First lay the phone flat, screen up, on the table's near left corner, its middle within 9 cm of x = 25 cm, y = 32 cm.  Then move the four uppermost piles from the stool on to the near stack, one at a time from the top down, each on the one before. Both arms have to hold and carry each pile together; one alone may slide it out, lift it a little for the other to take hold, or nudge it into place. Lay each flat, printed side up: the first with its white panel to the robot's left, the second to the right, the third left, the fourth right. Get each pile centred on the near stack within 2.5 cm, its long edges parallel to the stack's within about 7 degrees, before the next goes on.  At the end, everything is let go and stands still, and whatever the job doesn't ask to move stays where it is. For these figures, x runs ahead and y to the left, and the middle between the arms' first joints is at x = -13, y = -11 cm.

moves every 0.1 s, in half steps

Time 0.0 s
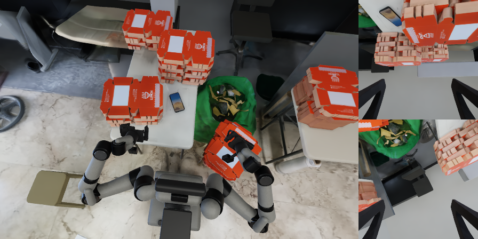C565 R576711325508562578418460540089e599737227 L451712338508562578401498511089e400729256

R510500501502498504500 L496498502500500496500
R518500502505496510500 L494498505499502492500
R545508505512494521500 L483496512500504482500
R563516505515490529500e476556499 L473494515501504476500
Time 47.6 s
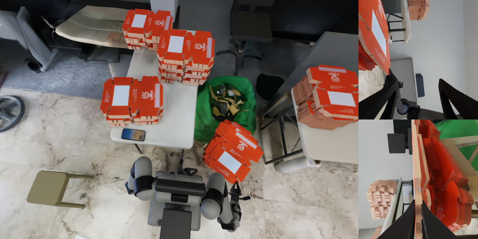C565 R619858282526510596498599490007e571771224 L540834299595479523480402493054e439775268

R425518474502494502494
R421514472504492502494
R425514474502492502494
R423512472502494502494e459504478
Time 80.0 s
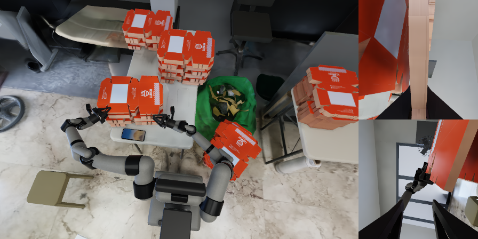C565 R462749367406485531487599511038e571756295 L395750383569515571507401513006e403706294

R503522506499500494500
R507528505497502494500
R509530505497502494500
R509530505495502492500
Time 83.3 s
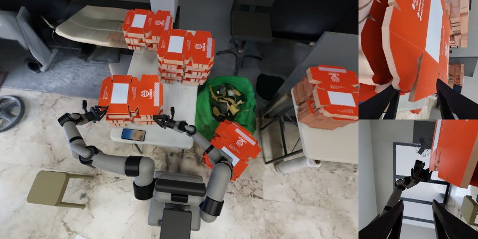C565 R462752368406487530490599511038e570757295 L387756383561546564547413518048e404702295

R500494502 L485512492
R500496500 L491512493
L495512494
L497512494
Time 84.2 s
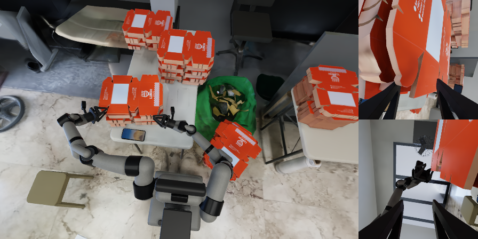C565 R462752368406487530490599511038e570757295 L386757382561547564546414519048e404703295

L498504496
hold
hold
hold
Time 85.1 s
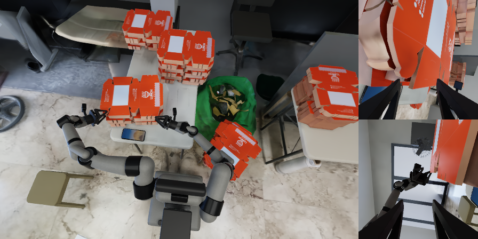C565 R466757367406490533493599510038e573757292 L386759376563549560546414522048e403701292

R556558498493510493500 L503508455493504495500
R556554500493510493500 L507518453491502495500
R559550506493512493500 L512530448489502493500
R561550507495512494500 L514532446489504493500
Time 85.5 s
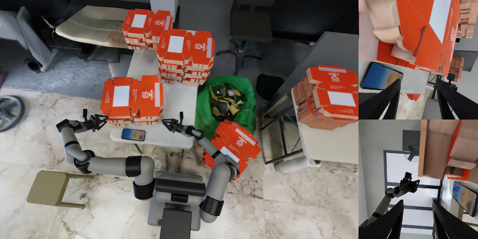C565 R477767368408497539500600506038e579758286 L388762367566550556543414526048e401697288

R541534504496508496500 L506518465493502495500
R541532508496510496506e514506478 L510520465493502495500
R552534514495512494506e515506474 L521526453491502491500
R562548515495514490500 L524534443489502491500
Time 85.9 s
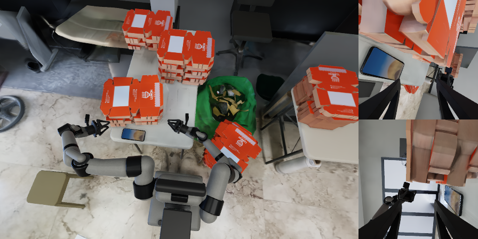C565 R486773370411501546503600504043e583759282 L392766359570550552540413530048e401695284

R543538507495510492500 L512522462493502495500
R543532511497512494508 L516518466495502492500
R559530522499516494508 L527528455495502490500
R571534526499520492505 L534538442491502489500
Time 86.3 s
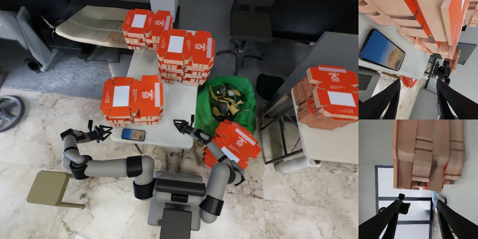C565 R497780373416507554509600501051e586758279 L396770351573548549535412533048e401693281

R546524515499512494500 L522526463493502495500
R538518512500510496507 L527524473495502494500
R548520517500512496507 L541534467495504490500
R560526520499516494500 L552546456493506489500
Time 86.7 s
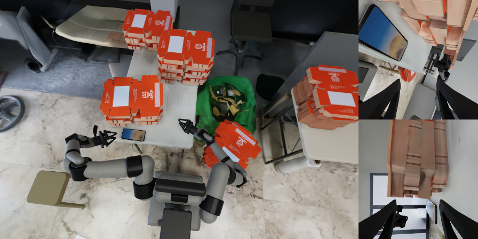C565 R504783376420510559512599500057e588757277 L402775345576546546532412535048e401692279

R541518510500512496500 L535530472495504492500
R541520510500512496507 L535526474497502492504
R554524514500514496507 L545530469497504490500
R566526519499516494500 L558540457495506489500
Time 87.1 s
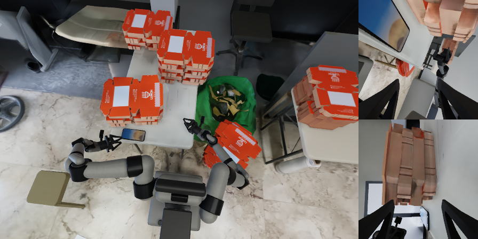C565 R514788379427513567516599498063e590757274 L412781338580542542528411536051e401692278

R545518511500510496500e502504486 L539528474497504492500
R545522509498512496506e502508484 L537526474499502492500
R551530508497514494506 L547530469499502492500
R559534510497516492500 L559538455495504489500
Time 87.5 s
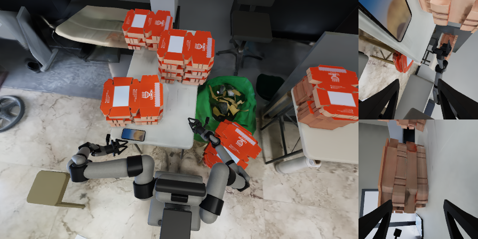C565 R522791381432515571518598496069e591757272 L419785334583538540524410536052e401693278

R547524509497512494500 L537526470497504492500
R541524506497512494500 L537524474497504494500
R545526505497514494500 L551530468499504492500
R557532504497516492500 L564538457495504490500
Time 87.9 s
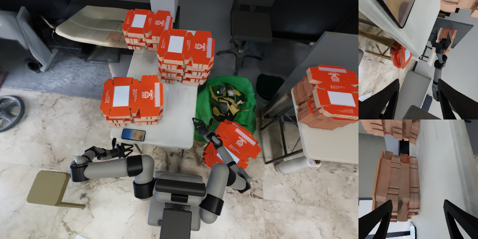C565 R531795383439519577521597493069e592757270 L428790328586534538521409536052e401694278

R540524502497510494500 L541528469495502492500
R538524500495510494500 L542524475497504494500
R544524501497512494500 L551530470499504494500
R554530500497516494500 L566538459497504490500
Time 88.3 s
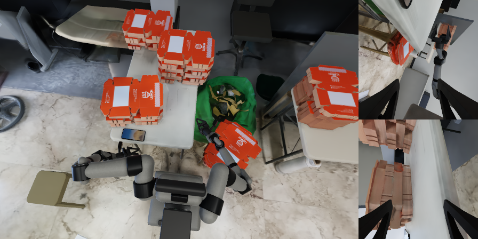C565 R540800383447522582525596490069e593757268 L439795322589530536517408536052e400698278

R538524498498510496500 L545528469495504492500
R536526496496510496500 L544528477498504496500
R546530497496514496500 L552534474500504496500
R556538494495518494500e496512478 L569540464499504492500
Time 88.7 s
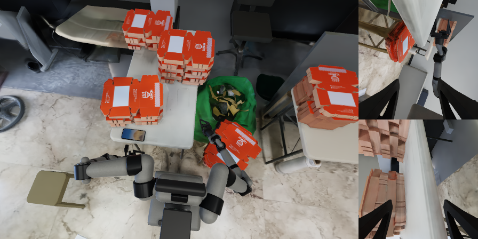C565 R547805383454525585526595486069e593758266 L448801318590527534514408536052e400702279

R537530492496512496500e494512483 L547530471497502494500
R527530489494510497500 L546526477498502496500e492532497
R529530489494512497500 L554532478500504496500e492540497
R537534490496516496500 L566540463497506492500
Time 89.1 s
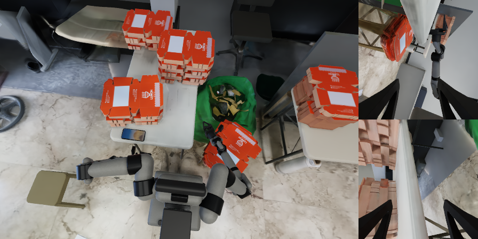C565 R553810381461529587527594481069e592759263 L457804317592523533511406533052e399708280

R525524491496510498500 L544534459494504497500
R525526489496508496500 L548524479500502496500
R533526488496512496500 L556526482501504494500
R539534486494514497500 L576530474499506492500
